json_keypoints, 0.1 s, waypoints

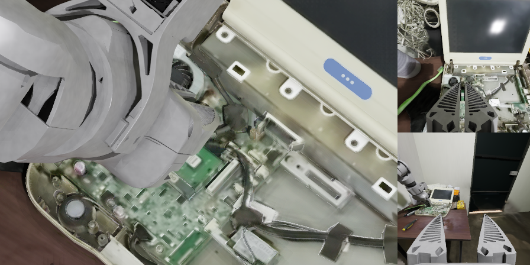R 361 -263 213, 94 0 -34, 1 -100 3, 119. L 704 64 35, 43 -3 -90, -7 -100 0, 10. Camera 447 -143 804, 30 23 -93, 60 -80 -1
{"right": {"points": [247.7, -262.6, 253.2, 360.1, -193.5, 210.7, 361.3, -332.0, 214.9]}, "left": {"points": [651.7, 67.7, 143.0, 702.6, 48.9, 35.0, 704.7, 79.0, 34.9]}}

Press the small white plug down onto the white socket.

{"left": {"points": [651.7, 67.5, 141.1, 702.6, 48.7, 32.9, 704.7, 79.2, 32.9]}}
